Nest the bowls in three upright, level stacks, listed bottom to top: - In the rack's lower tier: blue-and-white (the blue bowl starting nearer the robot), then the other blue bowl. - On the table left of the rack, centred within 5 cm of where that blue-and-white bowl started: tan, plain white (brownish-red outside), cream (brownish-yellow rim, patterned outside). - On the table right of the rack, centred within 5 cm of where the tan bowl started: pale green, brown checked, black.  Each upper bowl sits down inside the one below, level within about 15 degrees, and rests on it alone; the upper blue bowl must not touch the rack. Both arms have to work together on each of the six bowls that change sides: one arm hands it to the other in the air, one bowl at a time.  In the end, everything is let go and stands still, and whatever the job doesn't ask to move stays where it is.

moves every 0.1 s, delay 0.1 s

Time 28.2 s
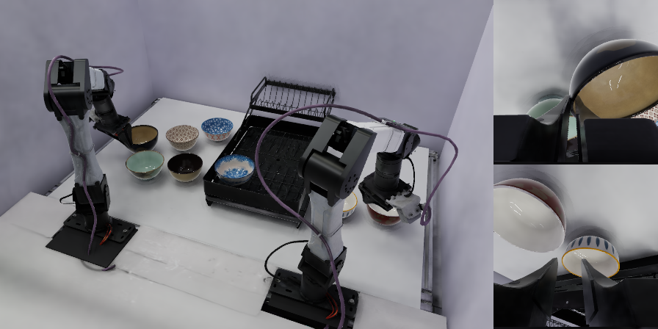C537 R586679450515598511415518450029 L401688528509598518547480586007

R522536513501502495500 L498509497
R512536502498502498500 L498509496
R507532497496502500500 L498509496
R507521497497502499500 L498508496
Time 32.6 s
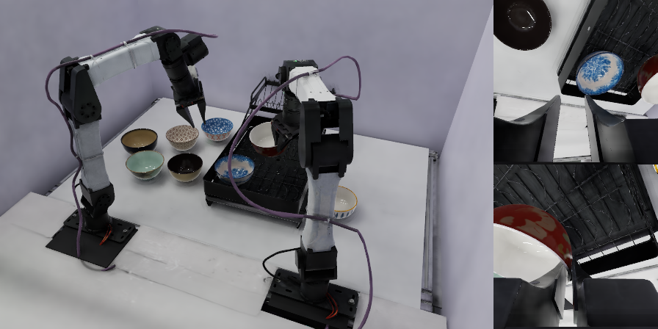C537 R522658482503596528558521421006 L467645495525594521595472512030

R447491519511474502494 L534488485505513501500
R466486516510484504494 L518495494504508502500
R479482516510491504494 L507499501504504502500
R486480516510494505494 L500502505503502503500
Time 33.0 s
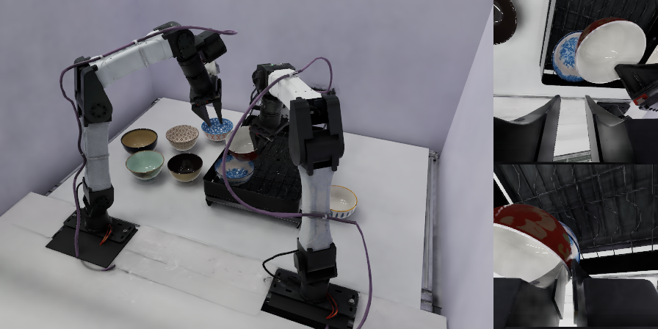C537 R509661484498596528575520437006 L478641488530593520595469499030

R488480516510496505494 L498502505503501503500
R488481515509496505494 L499501505503501503500
R488481514509496505494 L499501505503501502500
R489483513508496505494 L500501505503501502500
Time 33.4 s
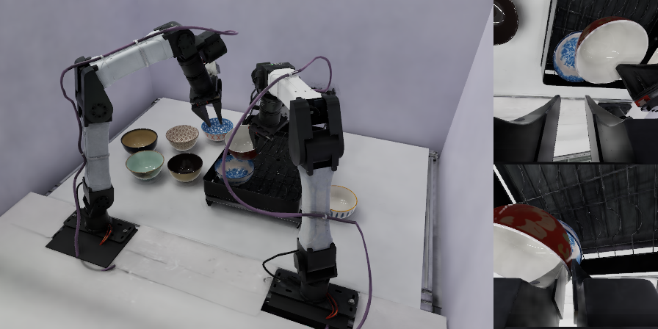C537 R509660485497595531576522439006 L478641489529593521596471498030

R491488509506497504494 L501501503
R493494503503498502494 L502500502
R496497500 L502500501
R498497499
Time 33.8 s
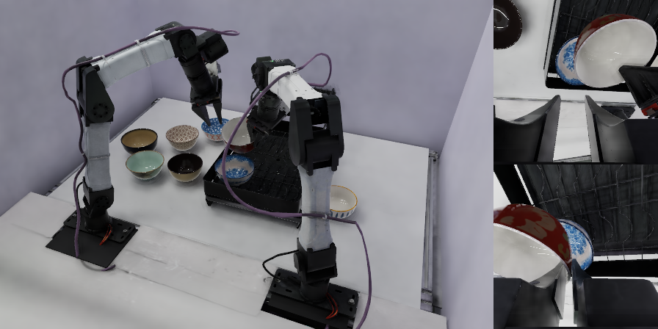C537 R507657488493593536577528442006 L478642490528593522596472497030

R500498499
R501498500
hold
R501499499
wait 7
L507506505501500497500
L515512511503500495500
L517525514503500496500
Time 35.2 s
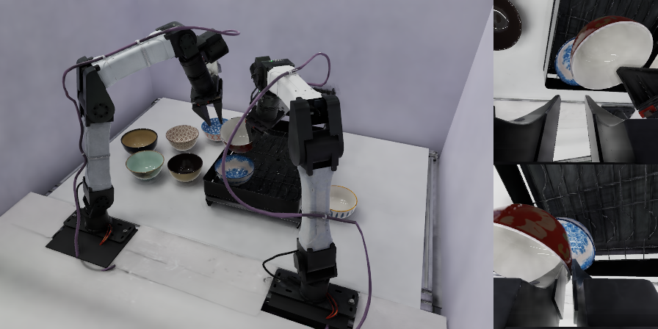C537 R506657488492593536577528443006 L478642490528593523596472496030

L516534515502500497500
L509534511500500500500
L504530507499500501500
L502519504
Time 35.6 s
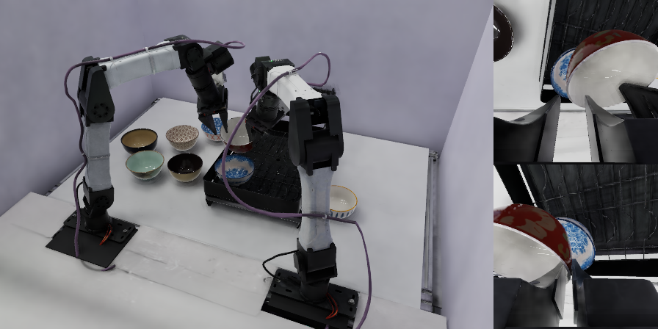C537 R506657488492593536577528443006 L482651492529593523596472496030

L501514503
L500508503
L500507503
L499507502
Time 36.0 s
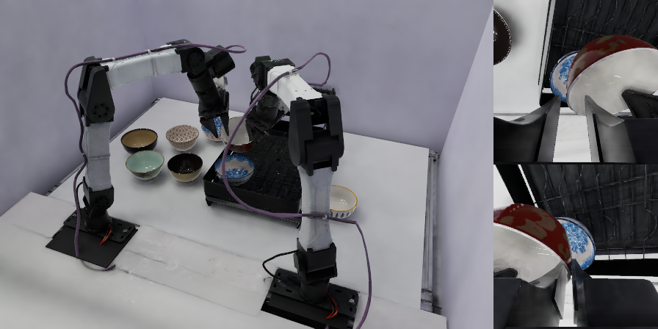C537 R506656488492593536577529443006 L482653493529593523596471496030

L499507502
L498506502
L499504502
L499503502
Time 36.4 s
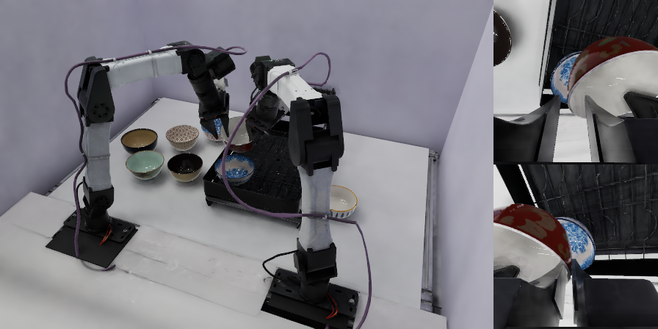C537 R506656488492593537577529443006 L482654493528593523596472496030

hold
hold
hold
hold
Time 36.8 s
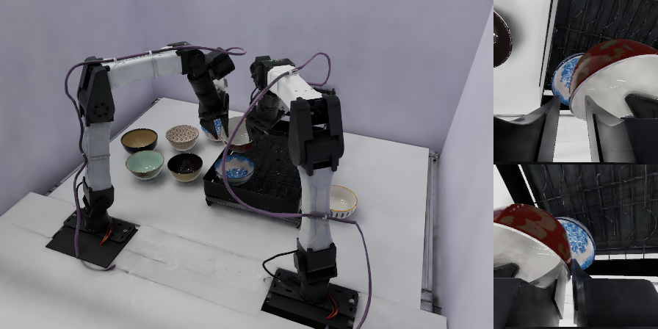C537 R506656488492593537577529443006 L482655493528593523596472496030

L500500500500500500470
L500500500500500500470
L500500500500500501481
hold
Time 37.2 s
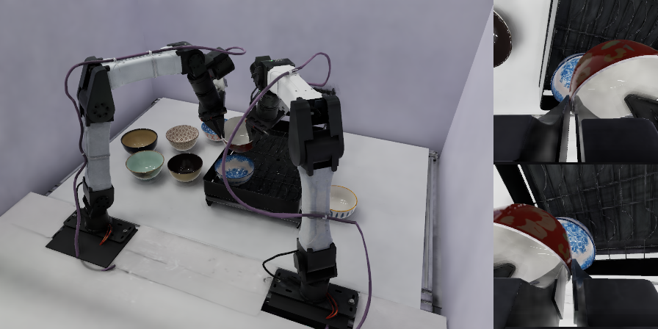C537 R506656488492593536577529443006 L482655493529593523596471497005

hold
hold
hold
hold
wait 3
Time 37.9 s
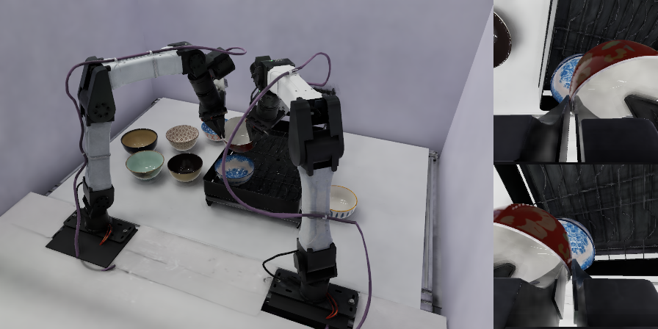C537 R506656488493593537577528442006 L482655494528593522596472497005

L498499500
L498499500
L498500500
L498499500
L498499500
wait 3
R500500500500500500525
R500499500500500500525
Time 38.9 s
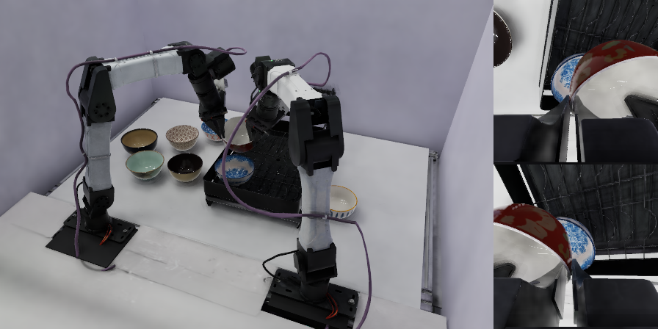C537 R506656488493593536577529442006 L482655494528593522596472497005

R504491487496500499521
R508483474492500497500 L506496501500499496496
R519472468491500497500 L509495502500499494496
R528461466492501496500 L509495501500499494496
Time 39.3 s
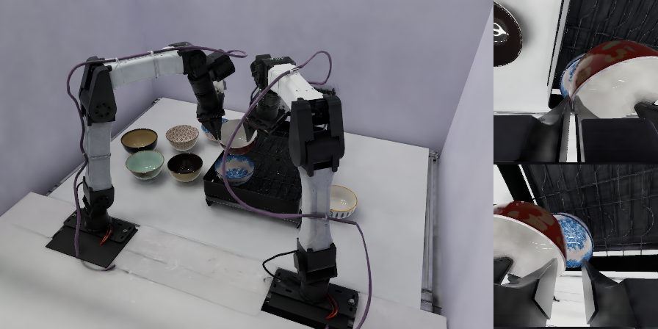C537 R506655486492593536578528444030 L479656493523595522597477496005

R547478473493502496500 L498495508499497494496
R564500479492503496500 L486495515498496495496
R575523480490504496500 L464498530496489496496
R576538477487503496500 L445499544495482497496
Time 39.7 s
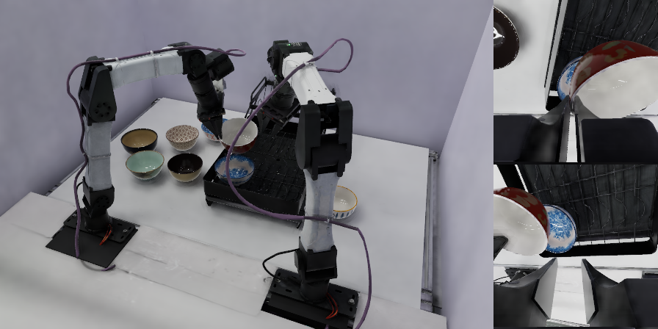C537 R519645480494593535578527443030 L479657496525595521597475498005

R571541475487501498500 L433499549495477497496
R568538476490500500500 L430499547495475497496
R567535474491500502500 L430502538495476496496
R566534472492501503500 L431504532494476496496
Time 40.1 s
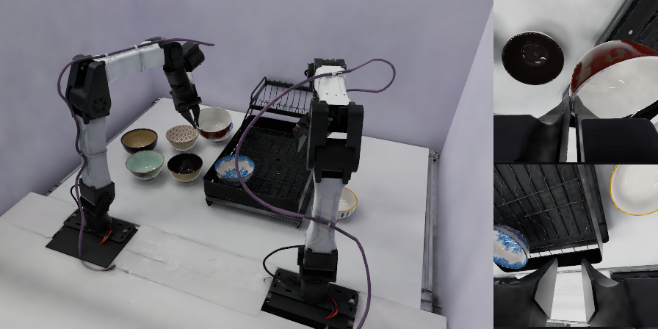C537 R542656472497597524575518437030 L458659514519596523593475526005

R566535470493502504500 L429505526494475495496
R564537469493502505500 L429504524494474494496
R561541469494504506500 L427506517494473493496
R560545470494505507500 L427507514495473493496
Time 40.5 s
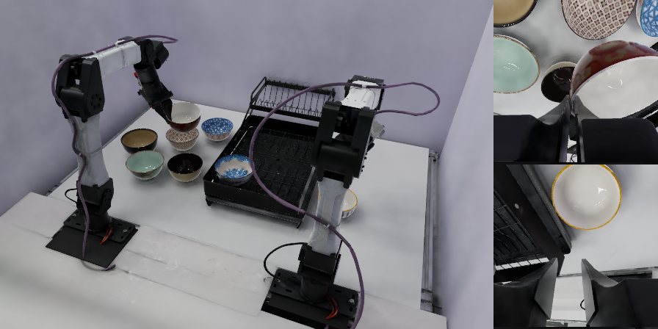C537 R562664464496598520572517432030 L437662524514597522582477552005

R541549473492506508500 L427510507496472493496
R523550476490507510500 L428512504497472492496
R505536485491504509500 L443514496497477493496
R498522492494503507500 L458515491497482494496
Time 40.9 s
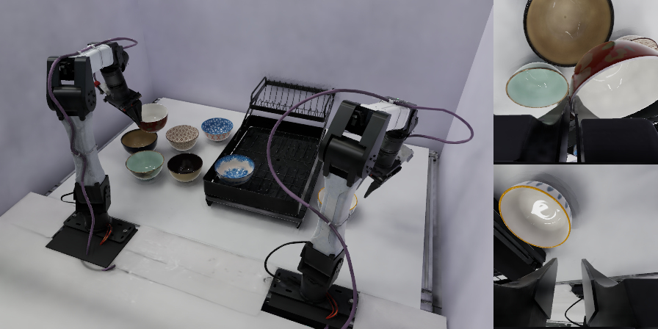C537 R579676455493598517565517426030 L408667530510598520558478579005

R498513495495502505500 L482509491498491495496
R497511494495503505500 L498501493500496495496
R496511492494503505500 L505495497501499495496
R496511492494503506500 L507494497502499496496
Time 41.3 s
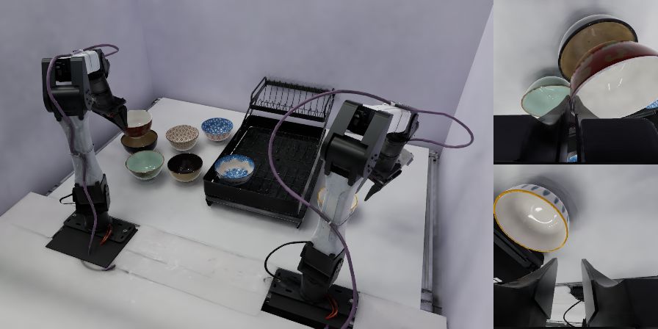C537 R580678455493598517565517426030 L399672529509598518548480585005

R496510492494503505500 L507494495501499496496
R496508493495503505500 L506495495501499496496
R495503494497502503500 L505495495500499497496
R497500496498502502500 L504497496
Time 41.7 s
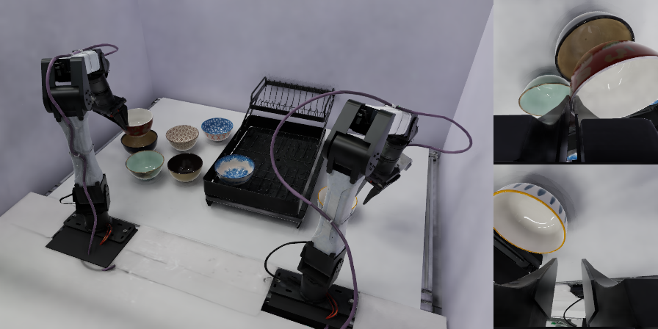C537 R579681455490599513565517426030 L400671529511598519548478585005

R498499498 L502499497
R499498499 L501501497
L500501497
L500501497
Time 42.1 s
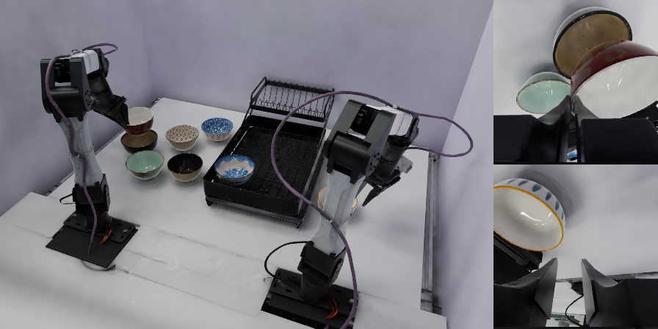C537 R578681453488599512563517424030 L401670529512597520547477585005

R501499501 L500501498
R501499502
R501499502
R501499502
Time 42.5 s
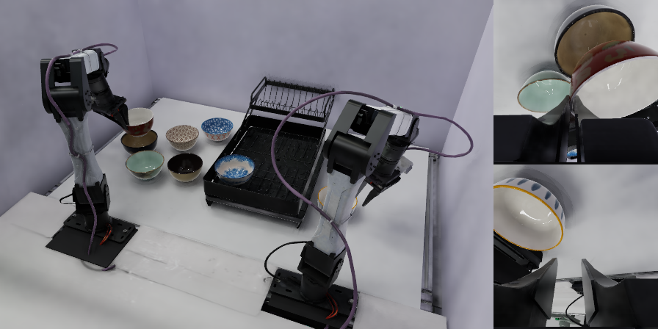C537 R578681453488599511563516424030 L401670528512597519547478586005

R501499501
R501499501
R501499501
R501505510503500498500 L498507503
R501511518504501497500 L496514505500500502496
R500521521504501497500 L496524505499500503496
R496531521503500498500 L495533506498500504496
R493537514 L495536507498500504496
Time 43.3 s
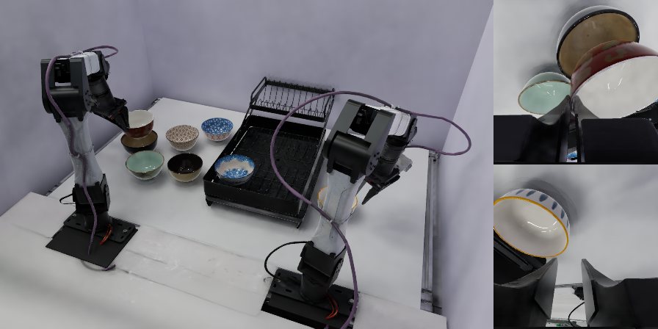C537 R579683456490598514562517424030 L401673527512598518547479586005

R493537510500499500500 L495537507498500503496
R494529506500499500500 L496531504498500503496
R494523503499499500500 L497525501498500502496
R495516502 L497517502
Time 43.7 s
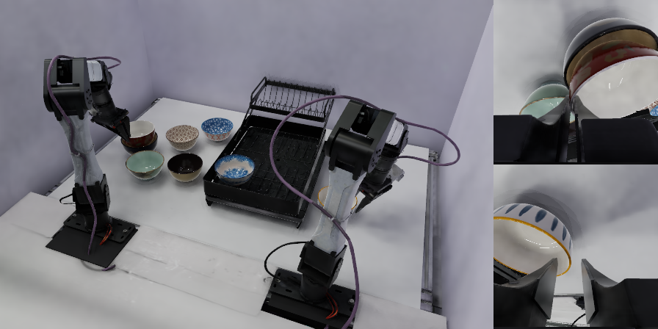C537 R576692458489599513562517423030 L401681527511598514547482587005

R496511501 L497513503
R498507502 L497510504
R498507501 L497509504
R498506501 L497509503
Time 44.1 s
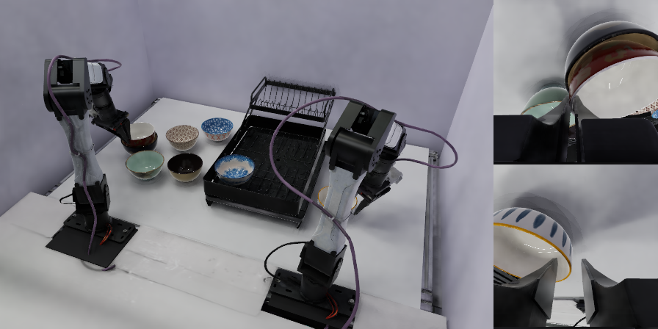C537 R576694458489599513562517423030 L401683527511598515547482587005

R497506501 L497509502
R498506500 L497508502
R498504500 L498505501
R500502500 L499502501
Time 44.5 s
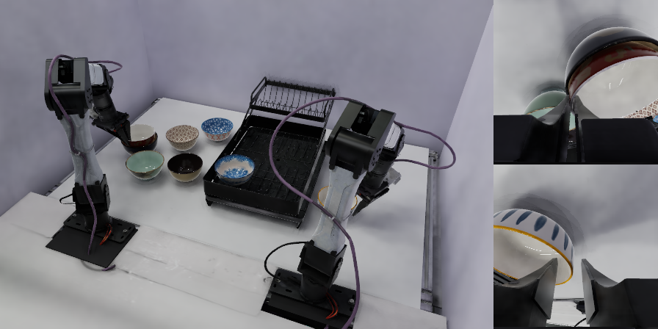C537 R575695458488599512562517424030 L400685527510599514547483587005

hold
hold
hold
hold
R501500499500500500470 L500500499500500500527
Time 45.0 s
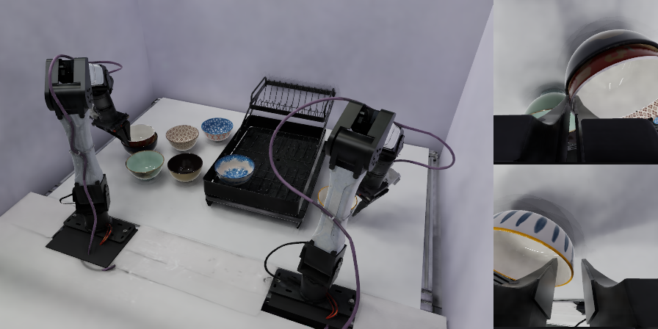C537 R575695458489599513563517424030 L400685528510599514547483587005

R501500499500500500470 L500500499500500500527
R501500499500499500482 L500500499500500500523
R500499499500499500495 L500500498
R500499499500499500495 L500500497
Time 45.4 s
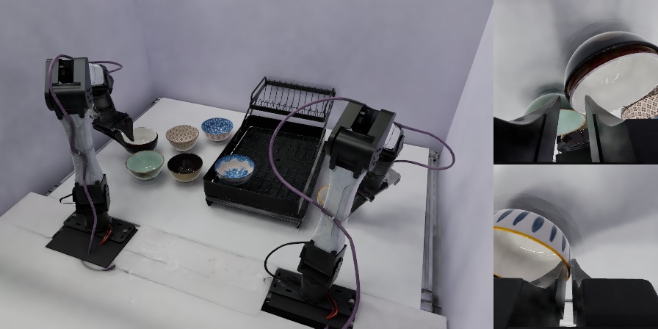C537 R575696458489599512562516423006 L400685528509598515547483587030

R500499499500499500495 L500500497
L500500497
R497484491497499503495 L499486487495500500500
R495470482493499506495 L499472477491500500500
R496443487495500504495 L513454482494506501500
R499420497498501501495 L526438493500512503500
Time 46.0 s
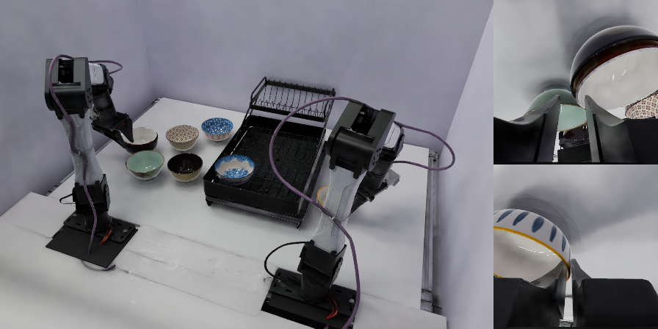C537 R574693456486599508563515424006 L400683525510599509547487587030

R496408511505502495495 L549439502506520504500
R489403517509503491495 L565447503508524505500
R470413524510503490495 L571458494507526505500
R454424531510503491495 L571464489507525505500
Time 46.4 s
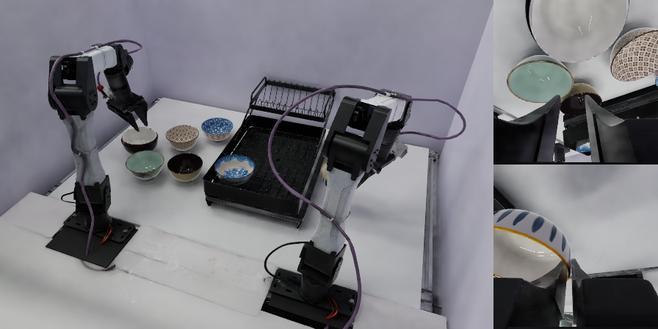C537 R575670462492599513564515425006 L417667527510598514565483574030

R439446538510503493495 L569467483507524505500
R433463542510503494495 L568469480507523505500
R428477540510504496495 L566471473506523504500
R427483540511504497495 L564473469506522504500
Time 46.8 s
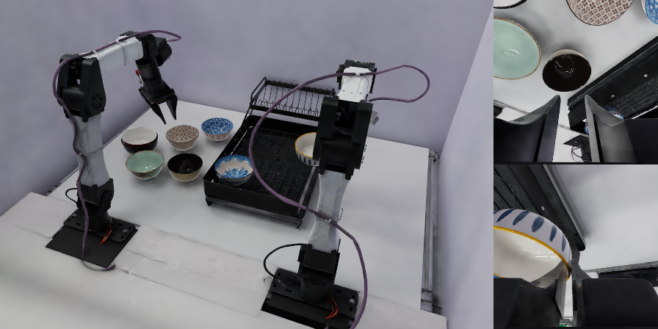C537 R555658473497598519570515430006 L442657519513597518585480549030

R426488539512504498495 L560475462506522503500
R425492540514504499495 L558475458507521503500
R423494538514502500495 L554474453507521501500
R421494535514501502495 L552474450507521500500
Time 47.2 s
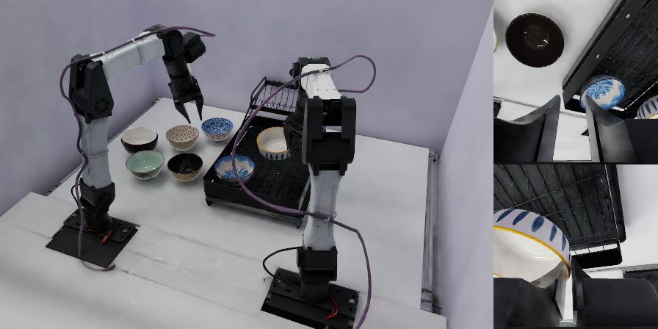C537 R529658479498598522575516435006 L463649505518596520595478521030

R434489530514499503495 L542478456506518499500
R447483526514498503495 L534482465506514499500
R471480523513500503495 L518490483504507500500
R487480521511503502495 L507495497503501501500
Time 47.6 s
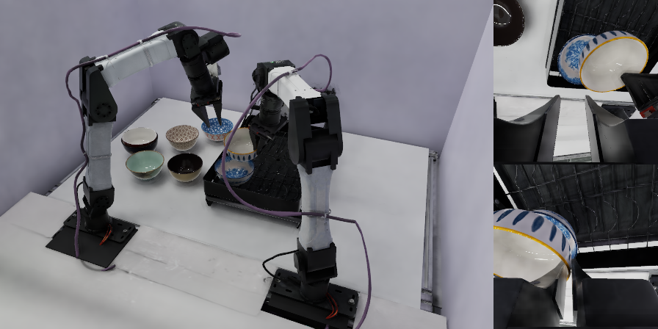C537 R507660482495597525579519442006 L478642489526595520597474497030

R496483519510504502495 L500498506502498501500
R498485518509504501495 L499498508502497501500
R498486517508504502495 L500497507503498500500
R498486516508503502495 L500497507503498500500
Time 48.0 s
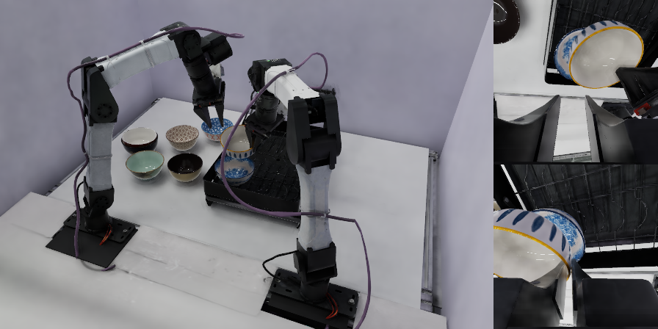C537 R506659484495596527579520442006 L479642487525595520597475496030

R498487515508503502495 L501497507502498500500
R499491511506502501495 L501497505
R500494506504501500495 L500499504
R500496502 L498501502
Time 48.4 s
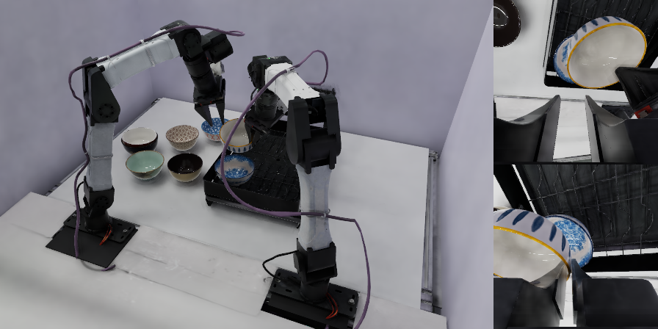C537 R505656487495594533577525442006 L479641489525594522597475496030

R500497501 L498501501
R500498499
R500498499
R500498499
R500498499
R500498499
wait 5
L505507505502500498500
L511513512503501497500
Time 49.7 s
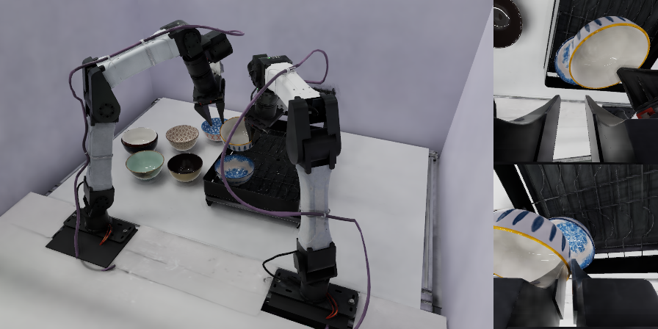C537 R506656488495594534577525442006 L479642489525594522597475497030

L514523515504500497500
L515524518505500496500
L510524514503501498500
L505520509502501499500
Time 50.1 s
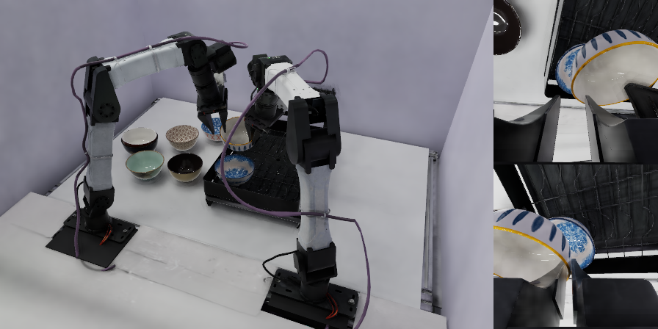C537 R506656488495594534577525442006 L480651491522595521598478498030

L504508507502501498500
L504503505503502498500
L505497504503502497500
L505496504503502497500
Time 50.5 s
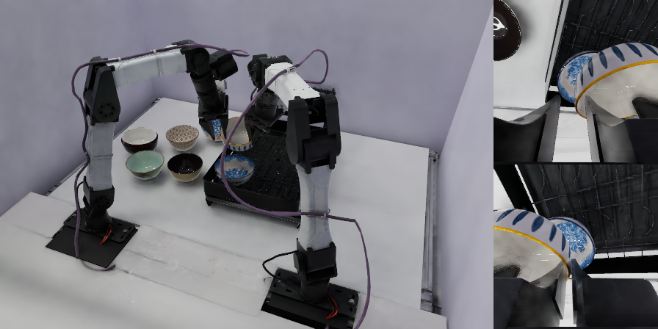C537 R506656488495594534577525442006 L480655493521595521598479499030

L503496503503502498500
L503497503502502498500
L502497502
L501497502
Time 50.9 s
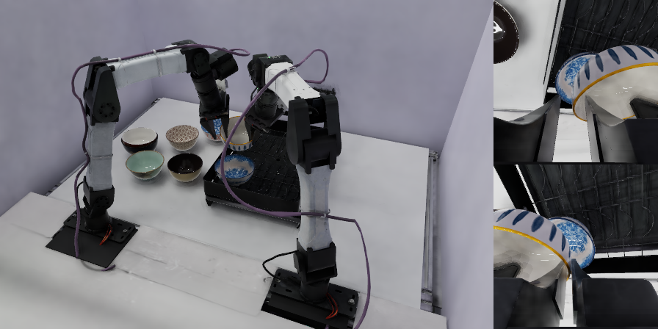C537 R506655488495594535577526442006 L481655493522595522597478498030

L500498501
L499498501
L499498500
L499497500
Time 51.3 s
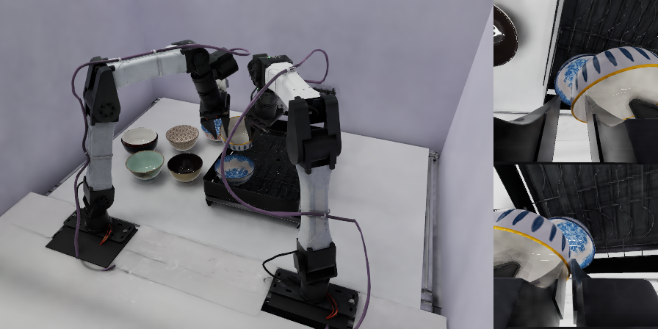C537 R506655488495594535577526442006 L481655494523595522597477497030

L500497499
L500497499
L500498499
hold
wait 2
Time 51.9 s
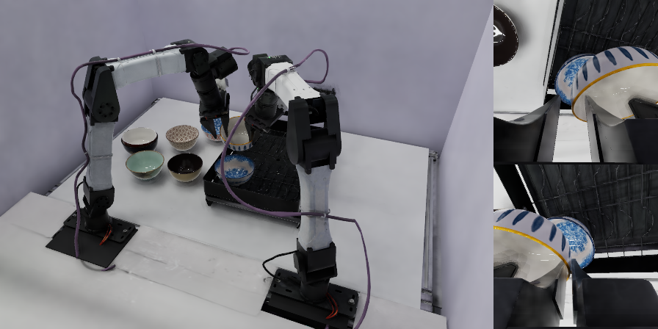C537 R506655488495594534577525442006 L481655494523595523597477497030

hold
L500500499500500500470
L500500500500500500470
L500500500500500500481
hold
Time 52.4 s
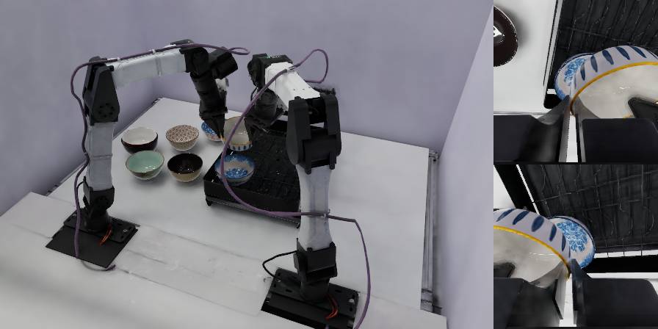C537 R505655488495594535578525442006 L481655494524594523597477496005

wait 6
R500501500499501500525
R500500499499501500525
R501492491497500500522
R503486481494499500500
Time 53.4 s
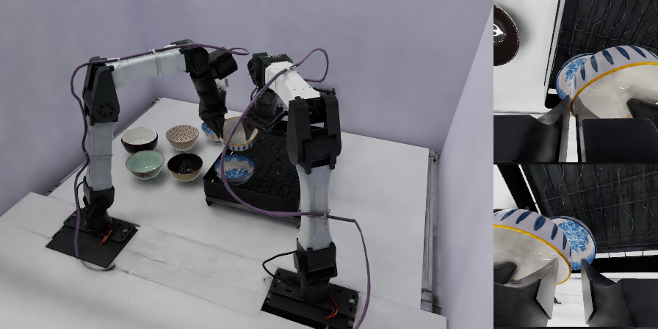C537 R505654488495593535577526442028 L481655494523595523597477496005

R501469481499497504500 L502499500
R499456483505495509500 L502499500
R504471484507496511500 L491499508499498499496
R511490484507497510500 L481499516498495498496
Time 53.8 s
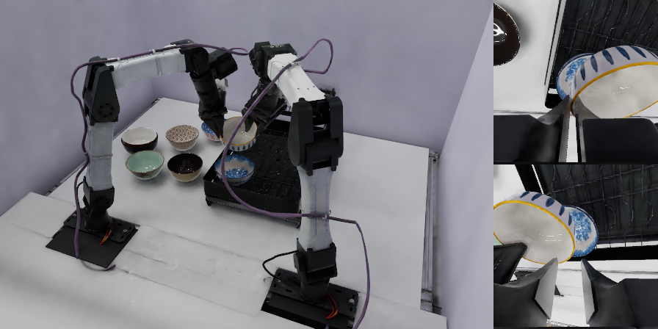C537 R505644485490591539577532445029 L481655494523595523597478497005

R510508489503497506500 L461501532496486498496
R504517497499497503500 L448501542495479497496
R497517506498496502500 L441502546495475496496
R494519506497496501500 L439504545495473495496
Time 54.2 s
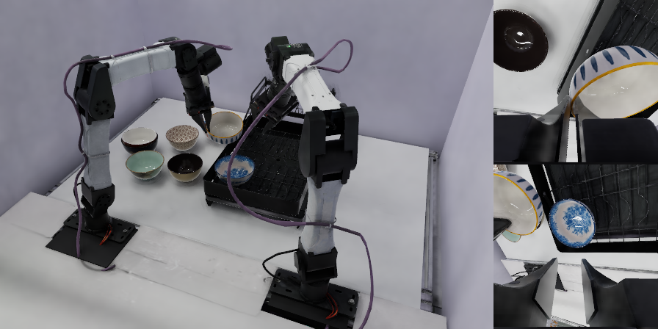C537 R510638480485587546574541446029 L467656505517596523596479516005

R495520504496496500500 L440507539494471494496
R496520503496497500500 L441508535494471493496
R497517503496497500500 L440509530494470492496
R498513503497498500500 L439510527495469492496
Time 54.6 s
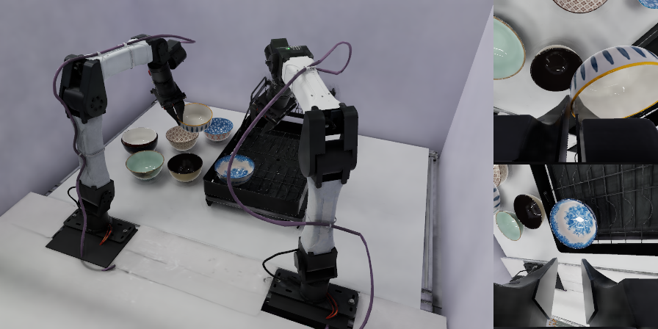C537 R509640481483587546574542448029 L447659518511597522587480545005

R499507502 L437511522496468492496
R500503501 L437511519497468492496
L436514514497468491496
L436516511498468491496
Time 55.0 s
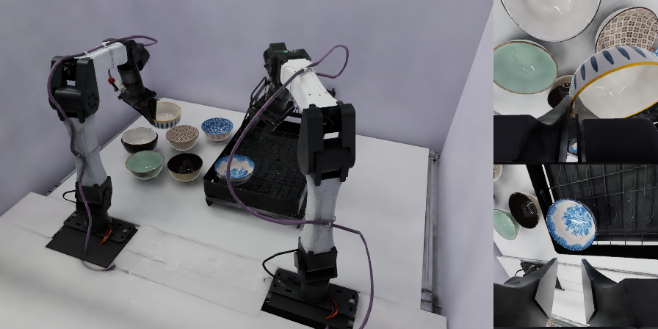C537 R508643482482588543575540448029 L421664527506598520559481578005

L449519503498475493496
L464520497497482494496
L487512497499492495496
L501504500501498496496
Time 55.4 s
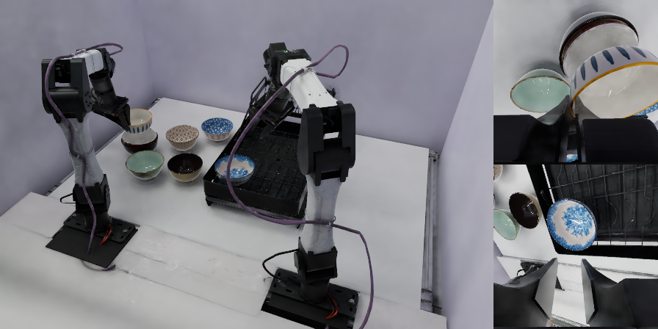C537 R508643482482588543575541448029 L401671527504599516533484593005

L508498502503501496496
L508497503503501496496
L508498501502501496496
L508498501501501496496
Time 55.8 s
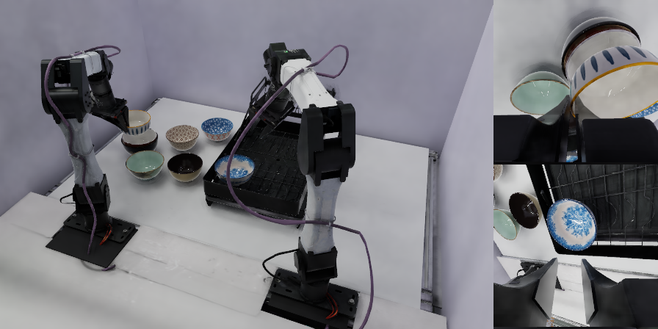C537 R508643482482588543575541448029 L401672527504598517531483593005

L506499500500501497496
L505499500
L503500500
hold
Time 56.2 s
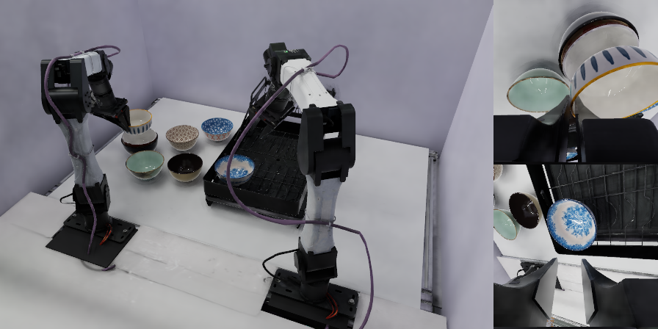C537 R508643482482588543575541448029 L402671528507598518531481593005

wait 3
L500509502499500501496
L500517505499500502496
L501527505497500503496
L502534504495500503496
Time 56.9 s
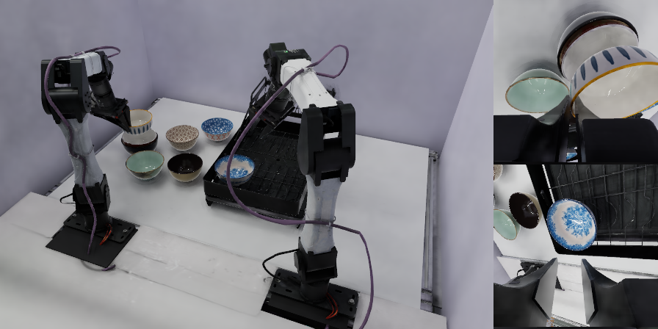C537 R508643482482588543575541448029 L403672528507598518531481593005

L501535501494500503496
L499532497494500502496
L498522497496500502496
L497514499497500502496
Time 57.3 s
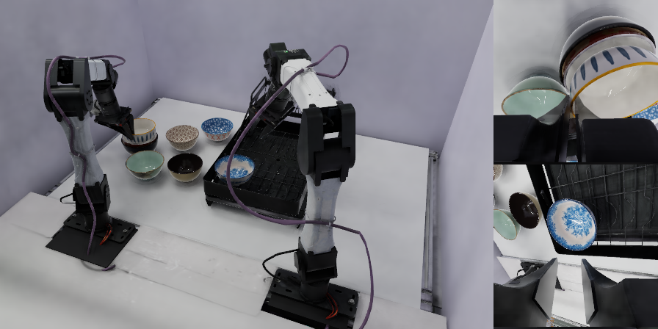C537 R508643482482588543575541448029 L404680527508599514531485594005

L497510501
L497509501498500502496
L497509500498500502496
L497509499497500502496
